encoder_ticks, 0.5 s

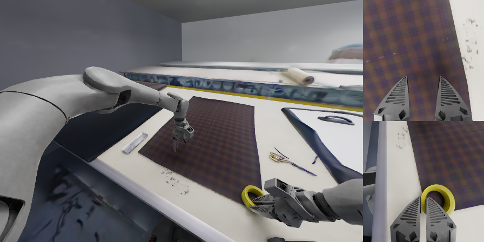R joints -128 -50 51 -152 21 -50 44, 216 -289 44, 24 33 -92, 79 -61 -1, 16. L joints -50 14 127 -73 -25 9 -61, 557 51 60, 1 2 -100, -75 66 0, 100. Base. Camera 53 26 633, 82 2 -57, 1 -100 -2
592,1479,2629,324,2283,1477,2551,16,1480,2205,3487,1216,1766,2147,1352,100,0,0,2048

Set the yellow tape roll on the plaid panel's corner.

593,1477,2628,325,2281,1478,2548,2,1478,2205,3489,1216,1762,2145,1353,102,0,0,2048
